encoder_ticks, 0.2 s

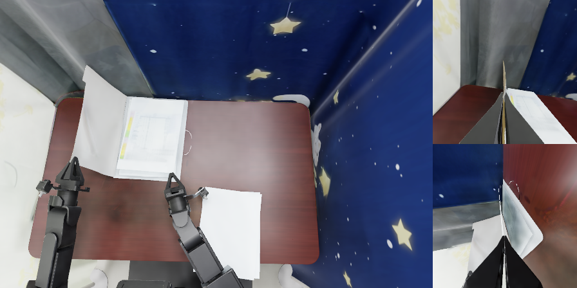R joints 7 -2 34 -99 -90 -16 -17, 380 38 58, 93 29 -21, -21 -3 -98, 0. L joints -15 -27 5 117 41 5 -7, 395 314 204, 100 -6 7, -8 -97 24, 2. Camera 211 -120 1078, 27 1 -96, 3 -100 0
2125,2023,2433,923,1022,1871,1859,0,1882,1746,2106,3376,2512,2109,1973,2

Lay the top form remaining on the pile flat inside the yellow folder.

2115,2021,2437,933,1016,1870,1866,0,1882,1746,2106,3376,2512,2109,1973,0
